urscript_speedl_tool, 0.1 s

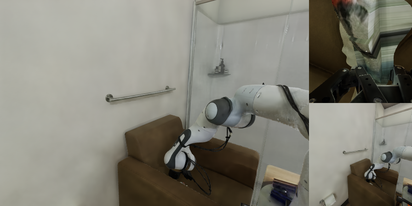R 107 791 815, -24 96 -13, -2 -14 -99, 36. Camera 456, 0 23 97, 100 -2 0

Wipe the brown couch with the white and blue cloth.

speedl(in_tool([0.218, 0.149, 0.022, -0.33, 0.39, 0.29]), a=5)
rq_move(252)
